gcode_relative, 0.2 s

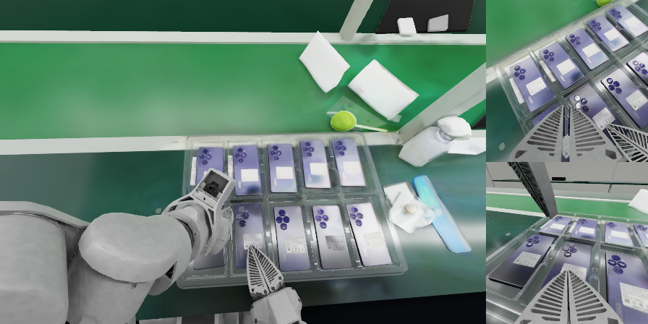R 477 -151 27, 82 25 -52, 29 -96 0, 0. L 567 -83 109, 33 -23 -91, -57 -82 0, 8. Camera 460 -100 611, 41 -6 -91, -6 -100 5

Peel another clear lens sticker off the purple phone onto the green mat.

T2 G91 G1 X-0.9 Y-1.5 Z-10.6 A-0.1 B-0.6 C3.0 S24.6
